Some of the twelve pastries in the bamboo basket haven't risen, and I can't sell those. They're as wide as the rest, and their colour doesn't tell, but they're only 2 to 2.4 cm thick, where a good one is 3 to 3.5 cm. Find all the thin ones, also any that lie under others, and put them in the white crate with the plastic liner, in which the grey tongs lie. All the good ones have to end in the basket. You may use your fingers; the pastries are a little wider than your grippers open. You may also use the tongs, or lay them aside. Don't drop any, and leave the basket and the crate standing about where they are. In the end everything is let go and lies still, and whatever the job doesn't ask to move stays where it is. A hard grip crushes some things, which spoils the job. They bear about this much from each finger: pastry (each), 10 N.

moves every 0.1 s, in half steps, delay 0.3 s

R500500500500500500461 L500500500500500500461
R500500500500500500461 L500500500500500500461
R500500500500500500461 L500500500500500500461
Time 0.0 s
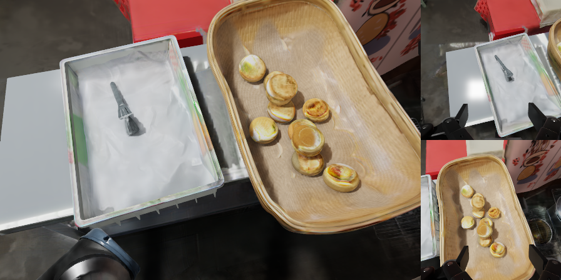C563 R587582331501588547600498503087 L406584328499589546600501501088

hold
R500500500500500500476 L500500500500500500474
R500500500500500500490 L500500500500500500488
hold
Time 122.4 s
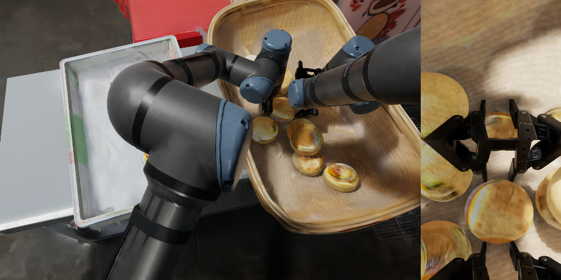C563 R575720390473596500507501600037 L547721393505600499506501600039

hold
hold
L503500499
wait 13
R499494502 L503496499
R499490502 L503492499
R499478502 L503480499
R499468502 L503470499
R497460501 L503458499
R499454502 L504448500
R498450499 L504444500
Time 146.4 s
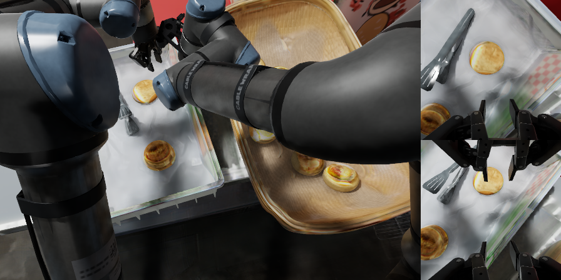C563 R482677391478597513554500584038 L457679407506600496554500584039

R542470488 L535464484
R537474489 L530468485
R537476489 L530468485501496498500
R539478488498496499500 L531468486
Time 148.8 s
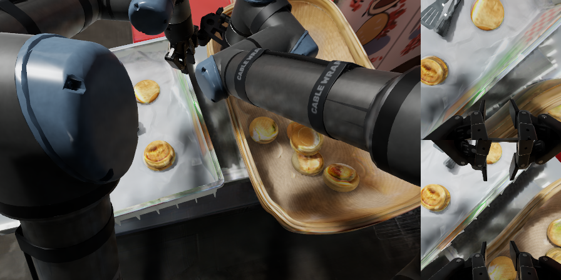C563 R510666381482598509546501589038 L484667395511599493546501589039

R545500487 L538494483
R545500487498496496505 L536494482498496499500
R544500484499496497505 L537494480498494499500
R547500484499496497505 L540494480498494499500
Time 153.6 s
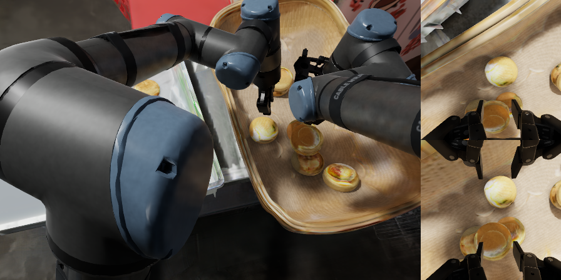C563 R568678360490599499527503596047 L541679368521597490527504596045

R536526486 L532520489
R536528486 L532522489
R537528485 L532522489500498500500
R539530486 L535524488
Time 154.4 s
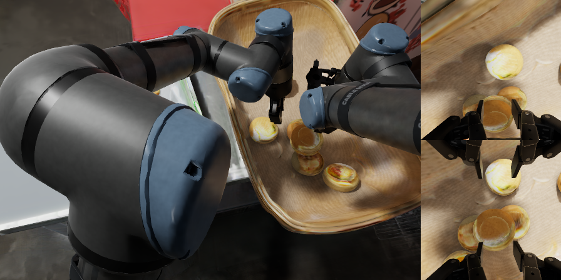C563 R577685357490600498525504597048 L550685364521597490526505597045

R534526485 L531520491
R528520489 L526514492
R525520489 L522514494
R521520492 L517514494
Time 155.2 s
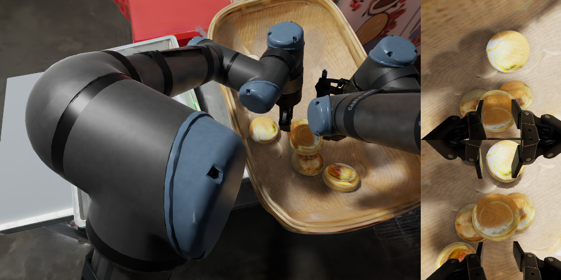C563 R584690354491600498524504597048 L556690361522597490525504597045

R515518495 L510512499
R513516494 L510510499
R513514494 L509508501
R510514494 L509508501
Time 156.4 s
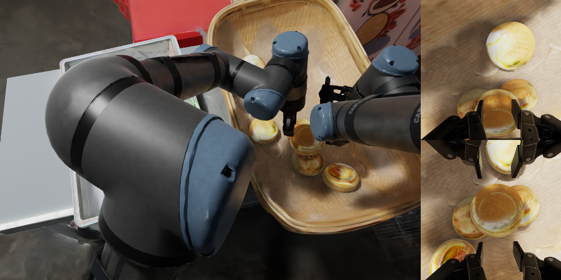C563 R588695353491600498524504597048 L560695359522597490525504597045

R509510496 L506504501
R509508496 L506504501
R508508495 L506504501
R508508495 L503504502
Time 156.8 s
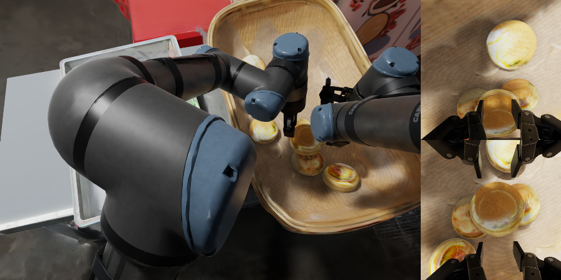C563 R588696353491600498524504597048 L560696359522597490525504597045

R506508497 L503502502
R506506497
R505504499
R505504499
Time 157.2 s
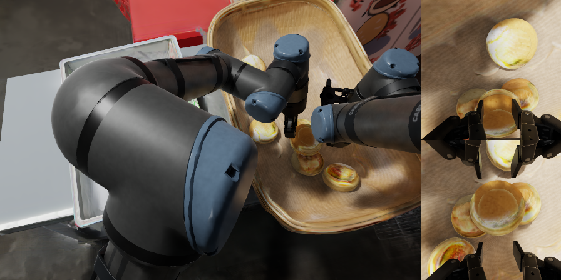C563 R589697352491600498524504597048 L561697359522597490525504597045

R504502498
R504502498
hold
hold
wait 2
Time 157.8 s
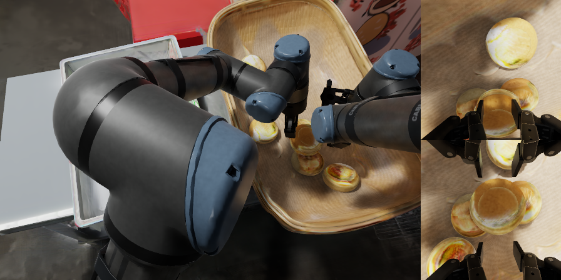C563 R589697352491600498524504597048 L561697359522597490525504597045

hold
R497508501 L497506501
R496514502 L496514502
R495520504 L494520503
R495522504 L492524502
R494522503 L490526501
R494518503 L492522502
R496516502 L493522500
R497516501 L496520500
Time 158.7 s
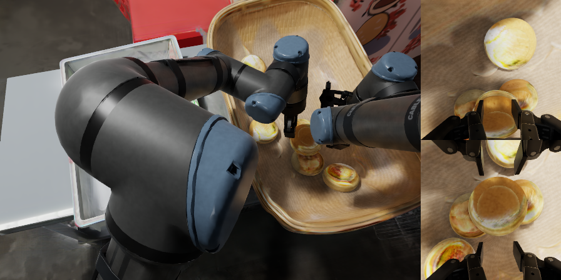C563 R589699352491600498524504597048 L561698360522597491525504597045

R497516501 L497520498
R497516501 L497520498
R497514501 L497518498
R498512499 L497518498
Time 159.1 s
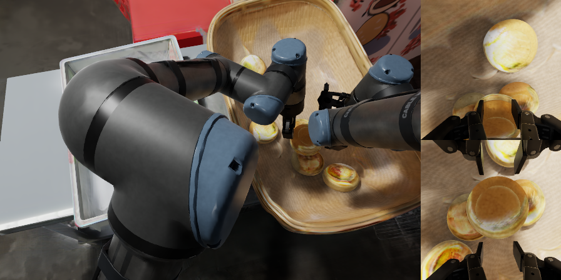C563 R589702352491600498524504597048 L560701360522597491525504597045

R498512499 L497516498
R498510499 L497516498
R498510499 L497514498
R497510501 L497514498
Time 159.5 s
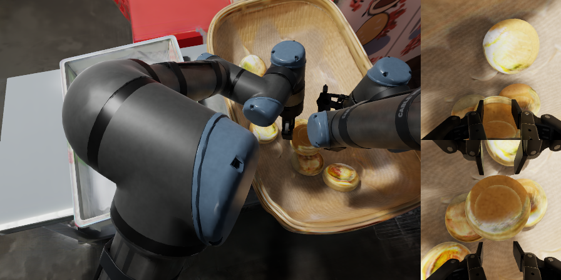C563 R589703352491600498524504597048 L560702360522597491525504597045

R497508501 L497514498
R497508501 L497514498
R497508501 L497514498
R498508499 L498512496
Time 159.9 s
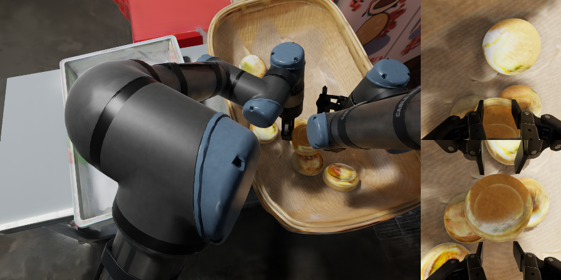C563 R589705352491600498524504597048 L560704360522597491525504597045

R498508499 L498512496
R500508500 L498512496
R499508502 L498512496
R499508502 L497512498
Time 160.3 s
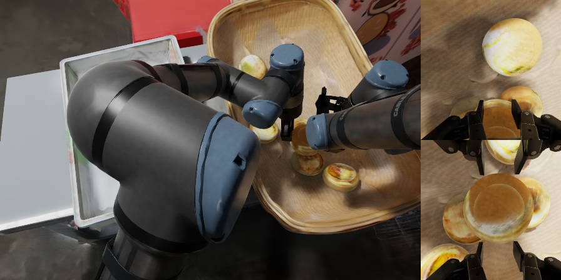C563 R589706352491600498524504597048 L560705360522597491525504597045

R499506502 L497510498
L497508498
L497506498
L497506498
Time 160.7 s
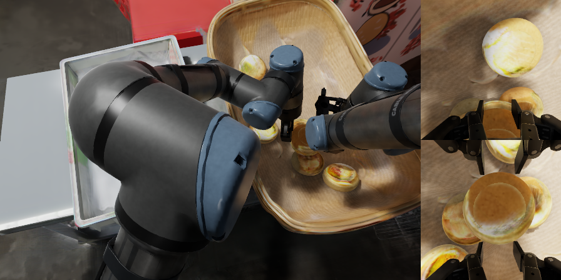C563 R589707352491600498524504597048 L560706360522597491525504597045

L497504498
L498504499
hold
hold
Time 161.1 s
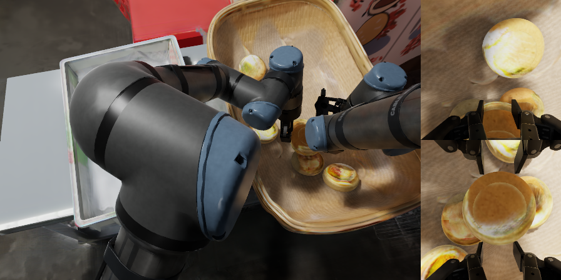C563 R589707352491600498524504597048 L560706360522597491525504597045

hold
hold
hold
R498500499 L503498499
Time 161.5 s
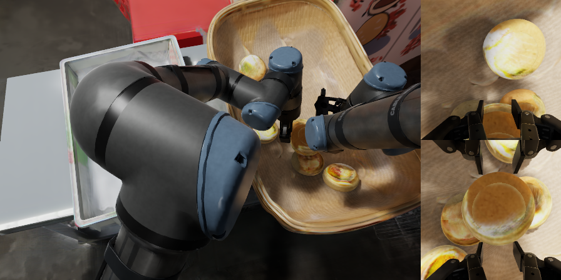C563 R589707352491600498524504597048 L560707360522597490525504597045

R496500500 L505498499
R496500500 L505498499
R493500500 L508498498
R493500500 L508498498
R492500502 L509500496
R492500502 L509500496
R493500500 L509500496
R495500501 L508500498
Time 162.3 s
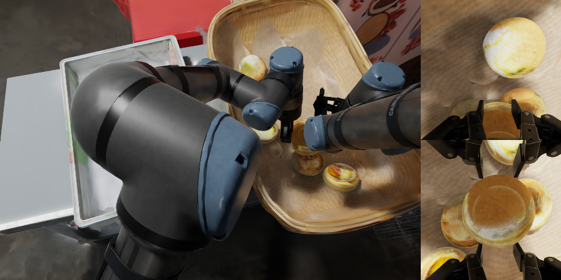C563 R588707353491600498524504597048 L560707359522597490525504597045

L505500499
L504500500
hold
hold
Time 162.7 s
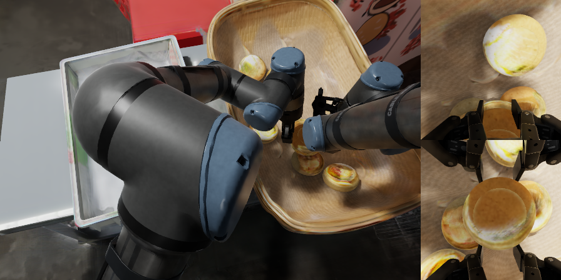C563 R587707353491600498524504597048 L561707359522597490525504597045

hold
R497500501 L504498498
hold
hold
hold
hold
hold
L503500499
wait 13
R497494501 L503494499
R497490501 L503490499
R497480501 L503478499
R499468502 L503466499
R498458503 L504454500
R498452503 L503448502
R500450504 L503446502
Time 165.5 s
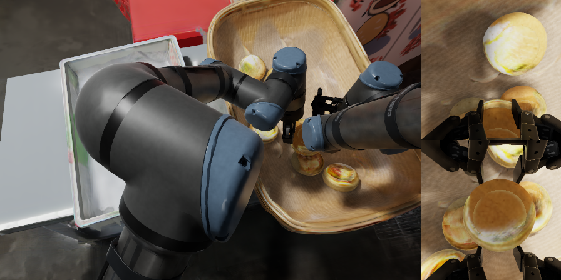C563 R586707353492600498524504597048 L562707359522597490525504597045

R501448503 L503444502
R501450503 L503446502
R499460502 L504458500
R499472502 L504468500
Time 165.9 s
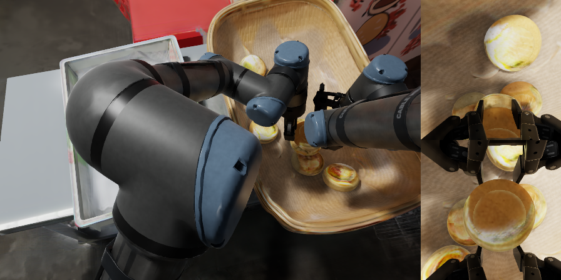C563 R586702353492600498524504597048 L562702359522597490525504597045

R499482502 L504480500
R499490502 L504486500
R499494502 L504490500
R499496502 L503492499
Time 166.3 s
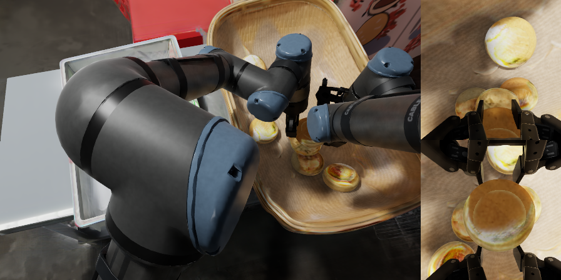C563 R587697353492600498525504597048 L562697359522597490525504597045

L503492499
L503492499
L503492499
L503492499
L503494499
L503494499
L503494499
L503494499
L503494499
L503494499
R503500511 L507496511
R507502523 L511500521
R511506532 L516502532
R513510538500502500500 L517508538
R513510540 L519510542501502498500
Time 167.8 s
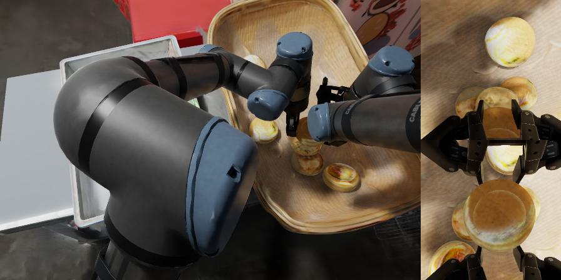C563 R587696353492600498525504597048 L562696359522597490525504597045

R515510541 L518510543
R514510543502502501500 L520510544
R512508535 L516508535
R512510535502502501500 L516508535501504498500
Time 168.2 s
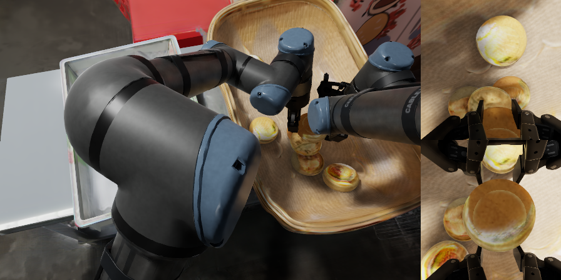C563 R588697357492600498525504597048 L564697364522597490525504597045

R512510535502504501500 L516508535
R513510538 L519510539501506498500
R513512540502504501500 L519510542501506498500
R513512540503506499500 L518510543501506498500
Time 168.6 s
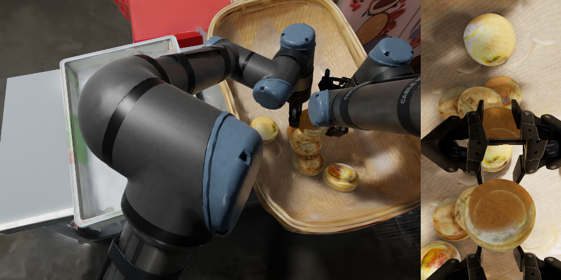C563 R590698362492600498526504597048 L566698369522597491525504597045

R513512540 L518512543501506498500
R513512540 L520512544502506497500
R510508534 L516508535
R510510534502504501500 L516510535
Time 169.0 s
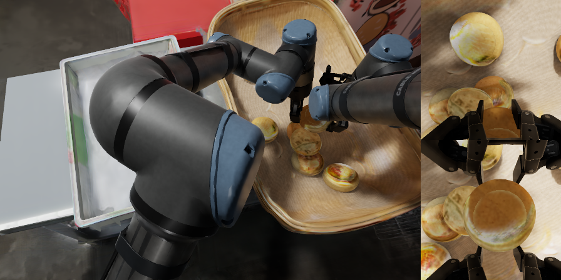C563 R592700367492600499528503596048 L567700374522597491528503596045

R511512532 L516512535501504498500
R512516535502504501500 L518514536
R514518536502506501500 L519516539501504498500
R514518539 L518518541501506498500
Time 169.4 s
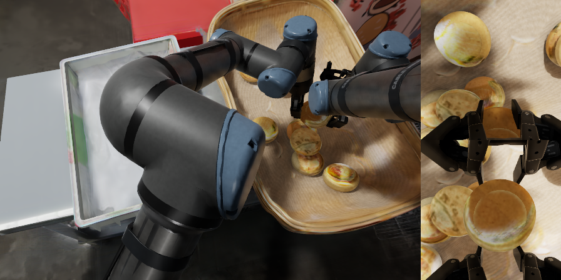C563 R593701370493600500529502596048 L569701378522597491529502596045

R513518540503506499500 L518518541501506498500
R513518540 L518518541501506498500
R511516532 L515514534
R509518531 L514518531
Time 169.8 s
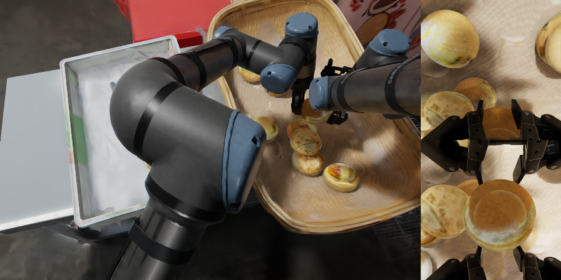C563 R595703375493600501531502595048 L571703383522597491531502595045

R510522529 L515522530
R511526532502502501500 L514526531501502498500
R511528532 L514528531
R509528531 L514528531
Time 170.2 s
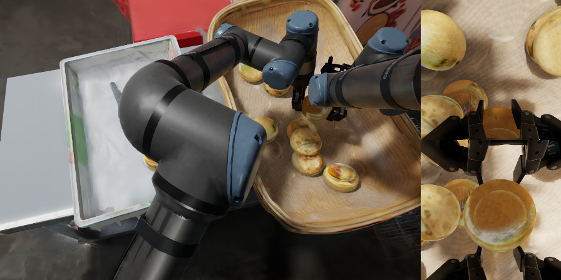C563 R597705379493600502533501595048 L573705388522597491533501594045

R510526529500502500500 L513526529
R508522526 L511522525501502498500
R507524520 L509522519
R505524515 L508522514
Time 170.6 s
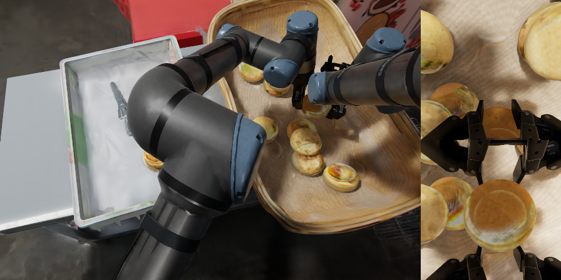C563 R598708382493600502533500594048 L574708391522597491533501594045

R503524511 L506524510
R502524508 L505522508
R502522508 L506520506
R500520507 L506520506
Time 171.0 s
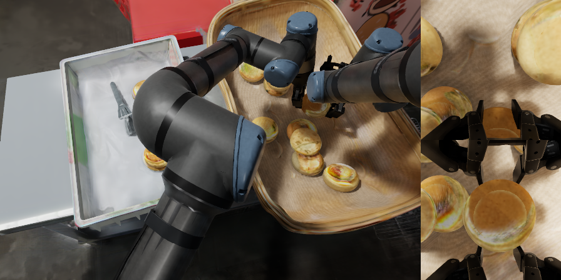C563 R599711385493600502534500594048 L575711394523597492534500594045

R500518507 L506518506
R501516505 L504516505
R501514505 L504514505
R500512504 L504512505
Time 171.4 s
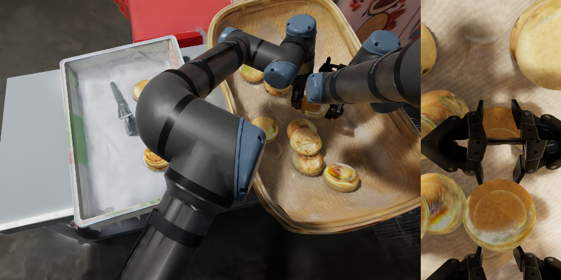C563 R600714386493600502534501594048 L576714395523597492534500594045

R500510504 L503510502
R500510504 L503510502
R500510504 L503508502
R500508504 L503508502
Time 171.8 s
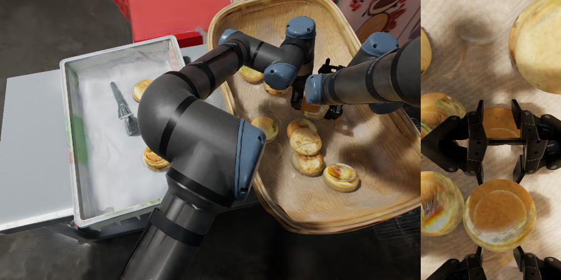C563 R600716387494600502534500594048 L576716395523597492534500594045

R500508504 L503508502
R500508504 L503506502
R500508504 L503506502
R500506504 L503506502
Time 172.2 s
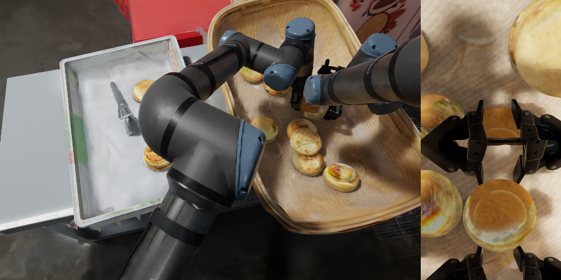C563 R600717387494600502534501594048 L576717396523597492534500594045

R501506503 L503506502
R501506503 L503506502
R499508502 L503508502
R499508502 L503508502
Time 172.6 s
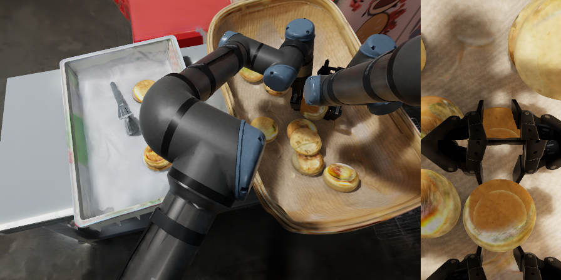C563 R600718388494600502534501594048 L576718396523597492534500594045

R499506502 L503506502
R499504502 L502504501
hold
hold
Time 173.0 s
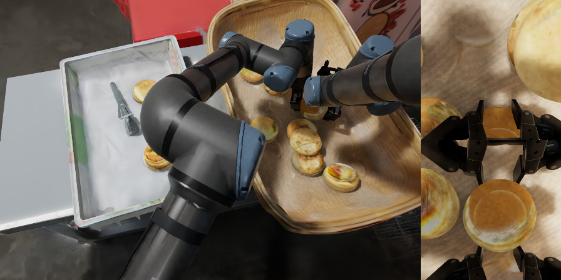C563 R600719388494600502534500594048 L576719396523597492534500594045

hold
R505500499 L496500502
R511500497 L490500506
R514498496 L487498506
R515496495 L484496507
R515484495 L485482505
R512472495 L489468507
R508460495 L492456505
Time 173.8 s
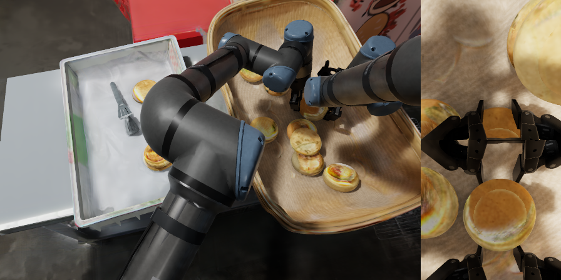C563 R601720388493600502534500594048 L576720396523597491534500594045

R505454496 L494452503
R505456496 L495452504
R500460488 L492456493
R496466479 L489462484
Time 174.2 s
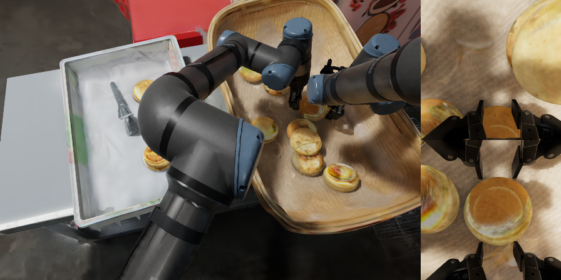C563 R602718388493600502534500594048 L575718397523597491534500594045

R494468471502498501500 L485466475500498500500
R490472466 L483468469500496500500
R489472463501496503500 L484470465
R490474466 L485472466501496503500
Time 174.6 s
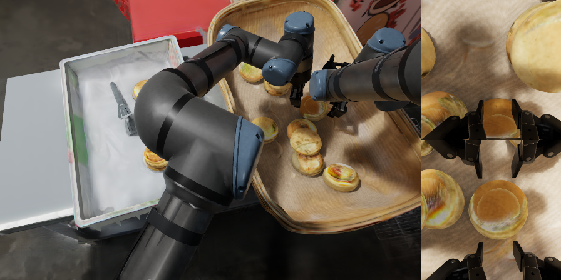C563 R602712387493600502534500594048 L574713396523597491534500594045

R490478466499494502500 L485476463501494503500
R490482466499492502500 L483478462501492503500
R490484466499490502500 L482480459500490504500
R488486465498488503500 L482482459500488504500
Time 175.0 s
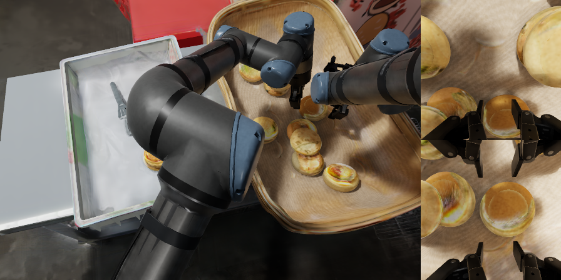C563 R600709383492600503533500594048 L573709392523597491533501594045

R488486465500488504500 L482482457500488504500
R488486465500488504500 L482484457500488504500
R489486463500488504500 L482484457500488504500
R491488472500490504500 L485486466501490503500
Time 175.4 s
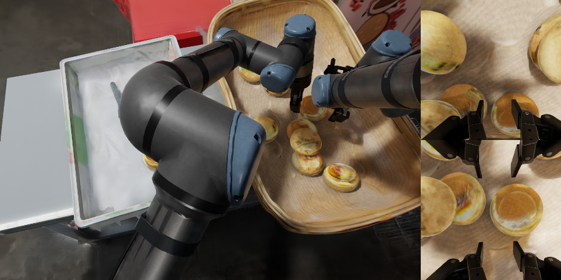C563 R599707379491600502529501596048 L571707387522597492529501596045

R491490472498488503500 L485486466501488503500
R490490471498488503500 L484486465500488504500
R489490468498488503500 L483486462500486504500
R489488468498486503500 L482486459500486504500
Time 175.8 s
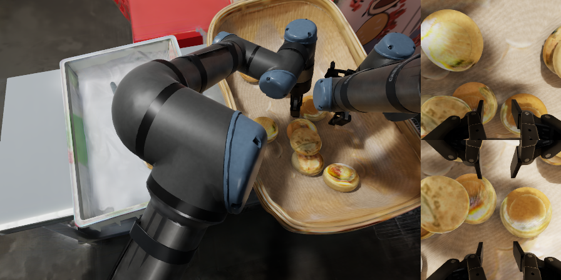C563 R597706375489599501524501597048 L569706382520598493525502597045

R488488465500486504500 L482486457500486504500
R488488465500486504500 L482486457500486504500
R488488465500486504500 L482484457500486504500
R491490472500488504500 L485486466500488504500
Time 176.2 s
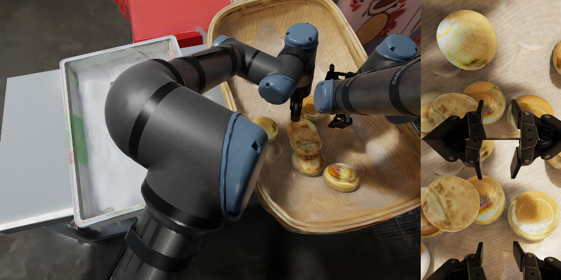C563 R596705372488599500519502598048 L568705377519598493519503598045

R491490472500490504500 L485488466500490504500
R491490472498490503500 L485488466500490504500
R491490469498490503500 L485488463501492503500
R491490469498492503500 L485488463501492503500
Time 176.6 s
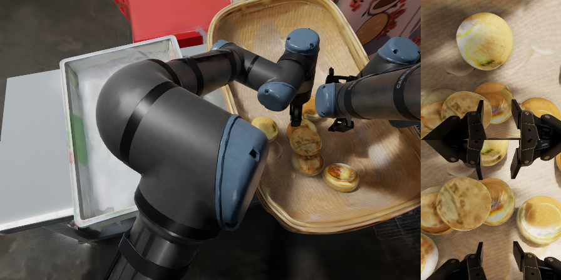C563 R594703368486599499514503599048 L566704372517598494514504599045

R490492471499492502500 L485488466501492503500
R491492472499492502500 L486490469501492503500
R492494474499492502500 L487490471501492503500
R493494477499494502500 L488492474499494502500
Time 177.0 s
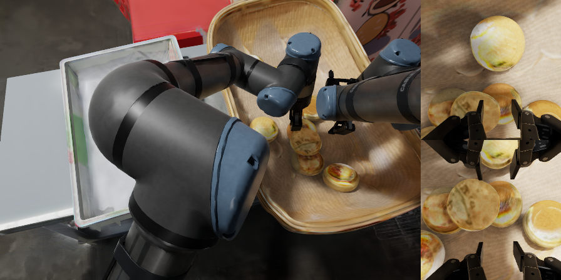C563 R593702365484599498510503599048 L565703368516599494510504599045

R494494478499494502500 L488492477499494502500
R495494481 L489492479
R497494482 L491492483
R496498484 L492496486
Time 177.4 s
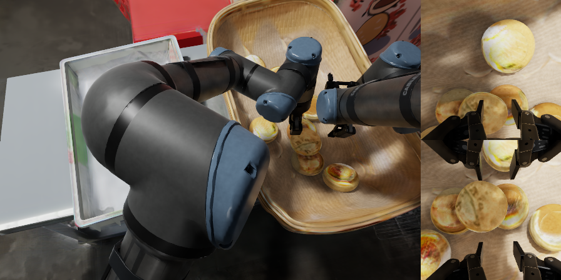C563 R592702362483599497507504600048 L563702364515599495507504600045

R498500485500498500500 L494498487502496501500
R496502486 L493500489
R498504487 L493500489
R498504487 L493502491
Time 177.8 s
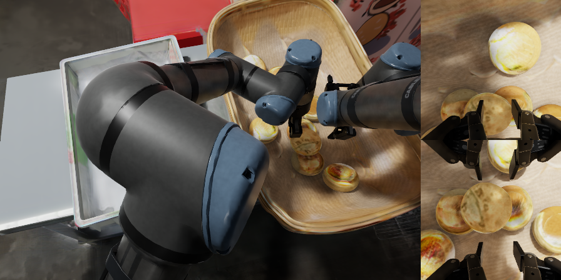C563 R591701360483599497506504600048 L562701361515599495506505600045

R499504490500498500500 L493502491
R499504490 L495502492
R499504490 L494500494
R499504490 L494500494
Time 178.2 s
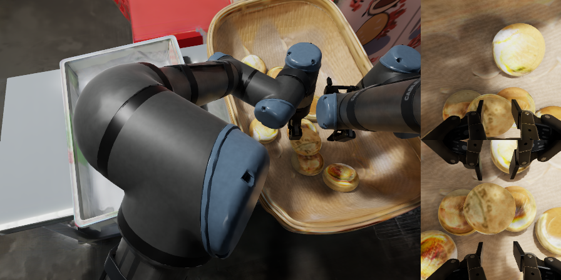C563 R591702359483599497505504600048 L562702360515599495504504600045

R499504490 L494500494
R499502490 L494500494
R499502490 L494500494
R499502490 L494500494
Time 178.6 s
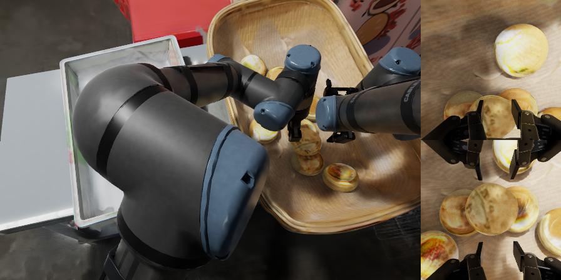C563 R590702358483598497504504600048 L562702359515599495504504600045

R500502493 L494500494
R500502493499498502500 L494500494
R500502493 L494500494
R500502493 L496500495
